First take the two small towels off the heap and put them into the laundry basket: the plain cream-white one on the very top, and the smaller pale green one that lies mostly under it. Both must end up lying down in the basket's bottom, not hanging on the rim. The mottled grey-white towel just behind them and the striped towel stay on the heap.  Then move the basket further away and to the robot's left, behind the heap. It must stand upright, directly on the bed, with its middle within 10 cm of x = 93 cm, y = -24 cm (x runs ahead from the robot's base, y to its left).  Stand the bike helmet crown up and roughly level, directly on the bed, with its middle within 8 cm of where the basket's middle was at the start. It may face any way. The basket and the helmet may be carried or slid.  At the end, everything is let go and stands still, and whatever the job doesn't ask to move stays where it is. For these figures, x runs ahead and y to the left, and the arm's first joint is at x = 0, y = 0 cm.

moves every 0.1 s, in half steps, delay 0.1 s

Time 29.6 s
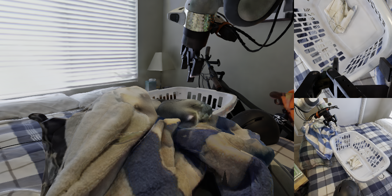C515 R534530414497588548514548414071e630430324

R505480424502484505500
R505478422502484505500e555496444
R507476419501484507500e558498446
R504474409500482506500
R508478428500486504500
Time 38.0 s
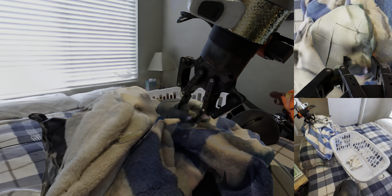C515 R519541343470588536556547432040e643430307

R505502504
R505500504
R505500504
R505500504
R505500504
R505500504
R505500504
R505500504
R505500504
R505500504
R505500504
R505500504
R505500504
R505500504
R505500504
R505500504
R511460504
R517420507
R521382513
R524350516
R521334523
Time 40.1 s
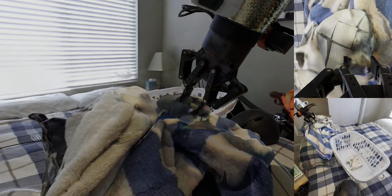C515 R521533346471589536555546431040e647431307

R520334530
R520342541
R517352548
R514390529
R508428507496496499490
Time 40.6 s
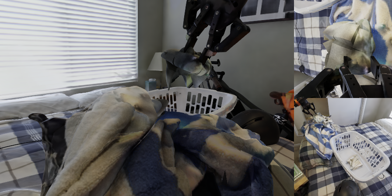C515 R523509357470587538554549431040e657432305

R505458487497496497490
R504470478495494496490
R504472478496494499490
R502470479496494499490
R502472484
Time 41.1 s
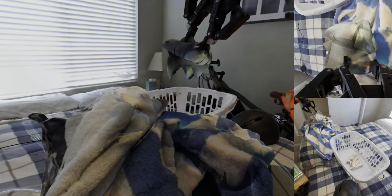C515 R524506357471588537555548432039e658432305

R504478491
R505488498
R504498501
R504504501
R502506501
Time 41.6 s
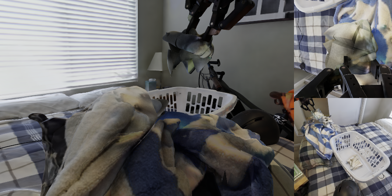C515 R524503355470588536556547432039e660433305

R500506500
R500506500
R500506500
R500504500
hold
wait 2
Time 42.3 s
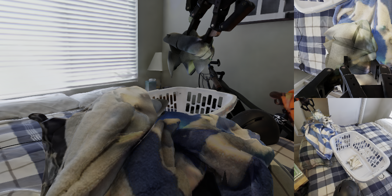C515 R524503356471588536557547432039e659433305

hold
R497504529498500499490
R496510559
R494514586496498499490
R488514573
R483516579499496497490
R479514584499496497490
